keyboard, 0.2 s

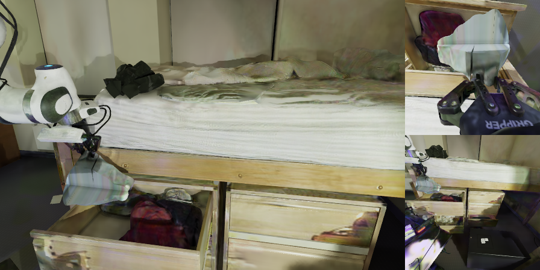R -424 340 792, 3 94 33, -100 -1 10, 29. Camera 135, 0 31 95, 100 0 0

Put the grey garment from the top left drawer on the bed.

> d21 r43 s4 i1 e2 x29
